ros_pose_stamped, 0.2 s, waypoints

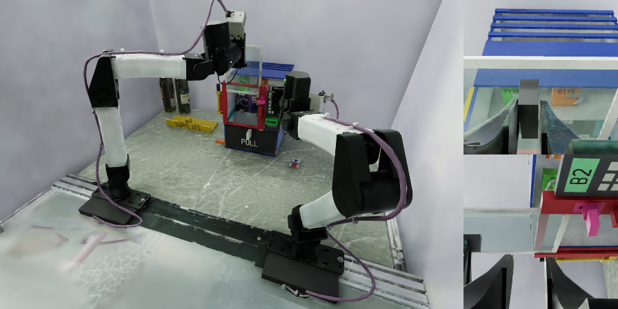R 331 -124 325, 96 26 -6, -5 -7 -100, 18. L 397 16 413, 100 3 7, 2 -100 1, 12. Camera -447 -266 627, 77 29 -58, 35 -94 0
right_pose: {position: {x: 0.3314, y: -0.1244, z: 0.3250}, orientation: {x: -0.591, y: 0.428, z: -0.432, w: 0.530}}
right_gripper: {position: 0.0184}
left_pose: {position: {x: 0.3971, y: 0.0161, z: 0.4134}, orientation: {x: -0.683, y: -0.011, z: -0.730, w: 0.006}}
left_gripper: {position: 0.0120}

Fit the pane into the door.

right_pose: {position: {x: 0.3314, y: -0.1243, z: 0.3253}, orientation: {x: -0.591, y: 0.428, z: -0.433, w: 0.530}}
right_gripper: {position: 0.0173}
left_pose: {position: {x: 0.3983, y: 0.0101, z: 0.4004}, orientation: {x: -0.686, y: -0.003, z: -0.727, w: 0.015}}
left_gripper: {position: 0.0000}
